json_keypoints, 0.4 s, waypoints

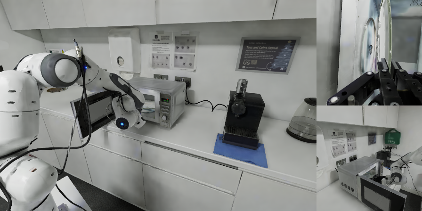R 698 230 96, 83 52 -22, 19 12 97, 8. Camera 38 -539 580, 67 61 -42, 67 -74 -1
{"arm": {"points": [599.5, 167.8, 122.3, 695.8, 228.4, 81.7, 701.2, 231.8, 109.4]}}

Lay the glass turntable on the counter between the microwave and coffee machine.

{"arm": {"points": [523.0, 124.7, 123.1, 616.6, 192.2, 88.8, 620.0, 194.6, 108.4]}}
